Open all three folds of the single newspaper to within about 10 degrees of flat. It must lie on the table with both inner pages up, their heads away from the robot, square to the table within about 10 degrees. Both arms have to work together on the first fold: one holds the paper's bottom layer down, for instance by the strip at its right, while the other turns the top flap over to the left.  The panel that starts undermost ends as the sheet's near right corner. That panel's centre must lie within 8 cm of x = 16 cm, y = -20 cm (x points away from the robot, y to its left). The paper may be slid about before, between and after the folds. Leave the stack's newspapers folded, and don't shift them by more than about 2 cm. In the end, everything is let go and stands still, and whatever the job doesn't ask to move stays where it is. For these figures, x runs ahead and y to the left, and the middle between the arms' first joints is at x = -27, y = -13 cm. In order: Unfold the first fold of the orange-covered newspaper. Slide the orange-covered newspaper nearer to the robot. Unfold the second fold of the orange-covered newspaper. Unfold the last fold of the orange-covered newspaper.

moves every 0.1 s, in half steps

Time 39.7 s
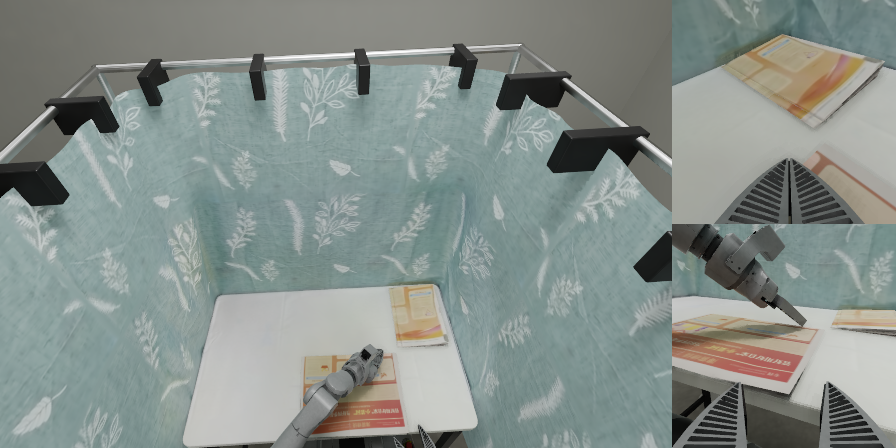C546 R547821326462527589591494540079e563741192 L533823392551560562574506433000e431777285

R496494505 L503510493
R496494505 L501510492
R497496503 L501510492
R499496502 L501510492
L501510492
L501510492
R500498506 L501510492
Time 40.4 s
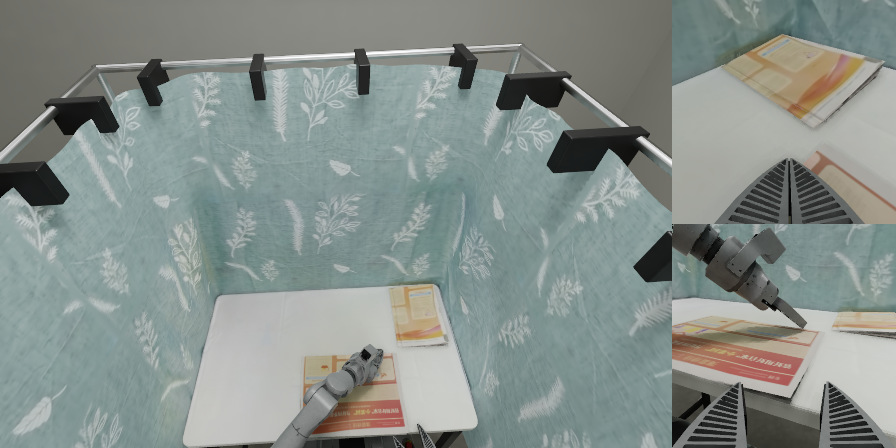C546 R547820327462526589591494540079e563742193 L533823392551560562574506433000e431777285

R502500511 L501510492
R503502514 L501510492
R503502514 L501510492
R505502515 L501510492
R506502513 L501510492
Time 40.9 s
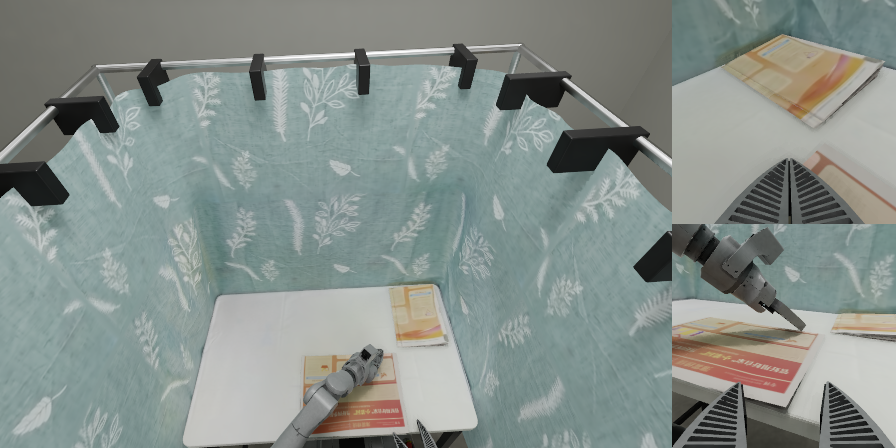C546 R546820330462525589591494541079e564744194 L533823392551560562574506433000e431777285

R507496511502498501500 L501510492
R507490509507500503500 L501510492
R505482508511500506500 L504510491
R505478508511500511500 L504510491
R503480508507502520500 L502510490
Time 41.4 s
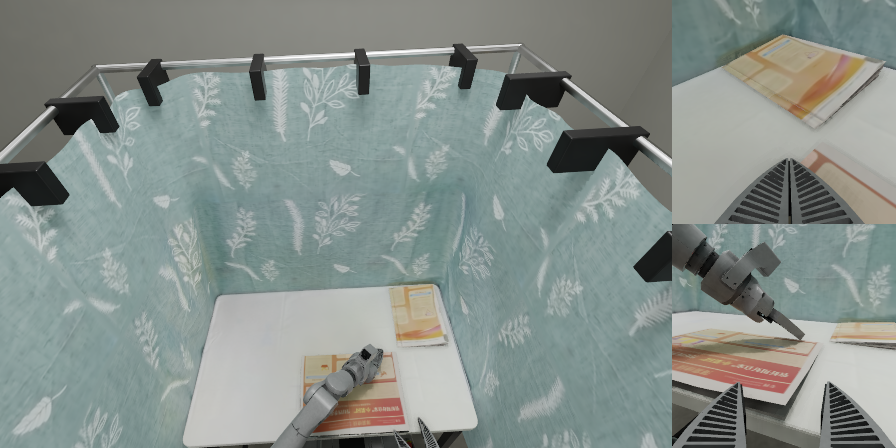C546 R547817331460518590591498541080e566747195 L533823392550560562574506433000e431777285

R501484509502502529500 L504510491
R498488506496500533492 L504510491
R495492502492502533492 L504510491
R491498501489502534486 L504512491
R490496498487502536491 L504512489
